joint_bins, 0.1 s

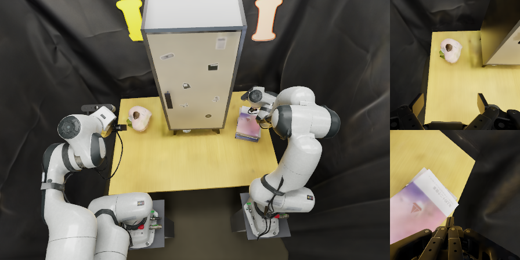R joints -15 25 5 -124 -74 162 29, 619 -443 245, 37 -34 -86, 38 -79 48, 1. L joints 2 -64 7 -160 4 123 7, 347 378 572, 47 0 -88, -3 -100 -1, 90. Camera -134 17 1418, 46 -2 -89, -7 -100 -2

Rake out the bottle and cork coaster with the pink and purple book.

130 135 127 135 125 126 129 0 128 128 128 128 128 128 128 255
